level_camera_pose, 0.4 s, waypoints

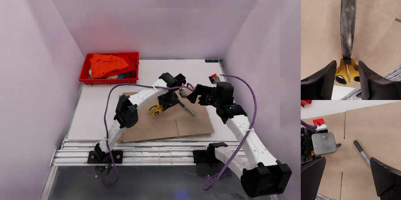R 237 669 411, -37 53 76, 90 41 15, 81. L 61 759 402, 6 100 5, 42 2 -91, 42. Camera 855, -2 86 51, 100 2 0
R559667353463553576590541515081 L515690350506600505542502409042

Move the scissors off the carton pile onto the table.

L511690348498600500544500410000
